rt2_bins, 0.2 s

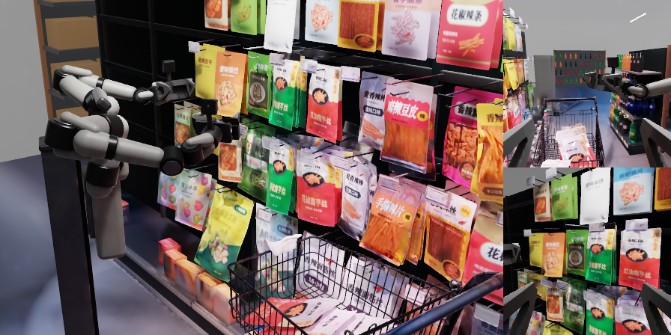R 365 -275 1338, 54 77 34, 82 -57 -1, 89. L 324 95 1345, 16 -94 29, -99 -17 -1, 89. Base. Camera -90 -1843 1768, 31 89 -34, 94 -33 0

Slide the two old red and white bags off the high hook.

0 128 128 128 128 128 128 2 128 128 128 128 128 128 3 136 126 132
